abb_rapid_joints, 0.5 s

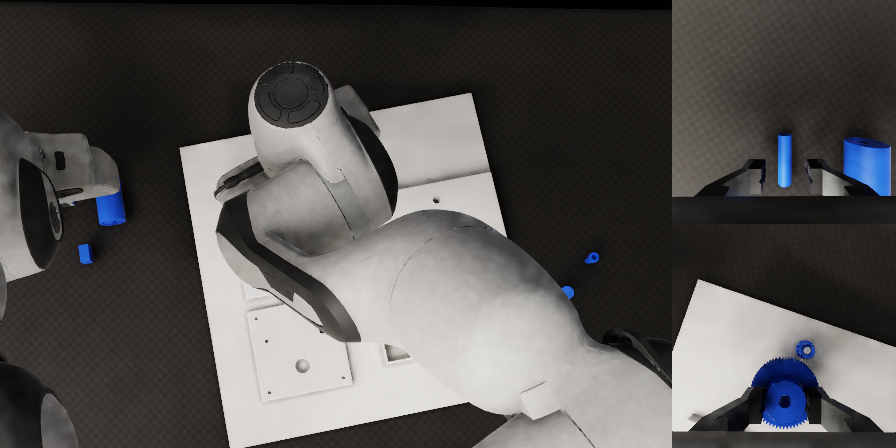R joints 26 42 4 -101 -4 143 47, 570 78 52, 0 1 -100, 50 -87 -1, 33. L joints 11 33 3 -123 -4 156 51, 543 392 31, 0 0 -100, 19 -98 0, 35. Camera 276 35 1121, 21 0 -98, 0 -100 0
T_ROB_R: MoveAbsJ [25.7,42.0,4.5,-101.2,-4.0,143.2,47.1], vmax, fine, tool0;
T_ROB_R: g_MoveTo 32.6;
T_ROB_L: MoveAbsJ [11.1,33.5,3.3,-122.6,-3.9,155.7,51.3], vmax, fine, tool0;
T_ROB_L: g_MoveTo 35.1;

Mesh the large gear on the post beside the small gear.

T_ROB_R: MoveAbsJ [26.2,42.0,3.9,-101.2,-4.3,143.1,47.4], vmax, fine, tool0;
T_ROB_R: g_MoveTo 22.5;
T_ROB_L: MoveAbsJ [11.7,33.8,2.8,-122.4,-4.5,156.2,52.3], vmax, fine, tool0;
T_ROB_L: g_MoveTo 35.3;
